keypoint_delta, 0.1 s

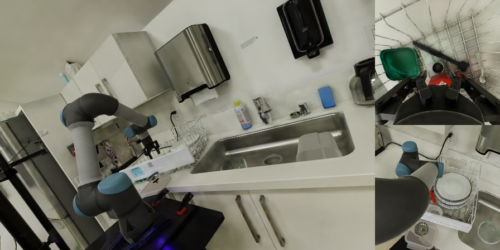R -442 342 1339, 0 100 0, 67 0 74, 64. Camera 572, -9 18 98, 89 45 0

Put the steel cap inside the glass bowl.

R499509500498499498504499504
